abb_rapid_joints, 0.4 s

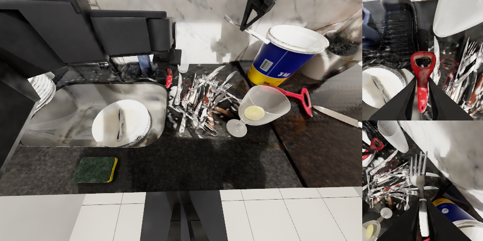R joints -107 37 105 -66 -106 20 74, 693 -213 212, 20 23 -95, 74 -67 -1, 14. L joints 87 -20 -94 92 98 67 -64, 629 66 67, 24 -2 -97, -8 -100 0, 26. Torso joints 80. Base. Camera 215 25 357, 50 -2 -87, -1 -100 1
T_ROB_R: MoveAbsJ [-107.2,36.6,105.3,-66.0,-105.6,19.8,73.9], vmax, fine, tool0;
T_ROB_R: g_MoveTo 13.7;
T_ROB_L: MoveAbsJ [87.2,-19.7,-93.6,91.8,98.1,67.0,-64.1], vmax, fine, tool0;
T_ROB_L: g_MoveTo 25.8;
Set_torso [80.0];
Set_base [0.0,0.0,0.0];

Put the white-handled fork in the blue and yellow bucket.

T_ROB_R: MoveAbsJ [-110.7,40.3,106.5,-64.6,-106.8,25.1,73.8], vmax, fine, tool0;
T_ROB_R: g_MoveTo 8.9;
T_ROB_L: MoveAbsJ [87.3,-20.7,-93.5,88.8,98.2,65.5,-64.2], vmax, fine, tool0;
T_ROB_L: g_MoveTo 22.6;
